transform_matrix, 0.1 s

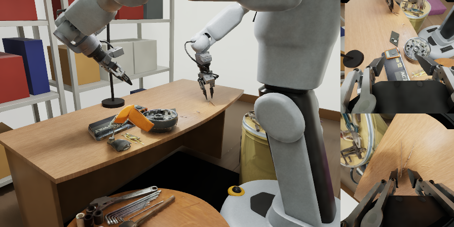R 457 -298 30, -16 -13 -98, 66 72 -21, 28. L 563 199 193, -20 -64 -74, -95 30 0, 83. Camera -213 900 448, 58 -74 -35, -79 -62 1
right matrix: -0.733 0.662 -0.160 0.457 0.680 0.721 -0.133 -0.298 0.027 -0.207 -0.978 0.030; gripper: 0.028
left matrix: -0.227 -0.952 -0.203 0.563 -0.707 0.305 -0.639 0.199 0.670 -0.002 -0.742 0.193; gripper: 0.083

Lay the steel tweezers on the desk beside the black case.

right matrix: -0.686 0.706 -0.175 0.457 0.706 0.705 0.076 -0.299 0.177 -0.071 -0.982 0.040; gripper: 0.030
left matrix: -0.226 -0.953 -0.202 0.563 -0.707 0.303 -0.638 0.199 0.670 -0.001 -0.743 0.193; gripper: 0.084
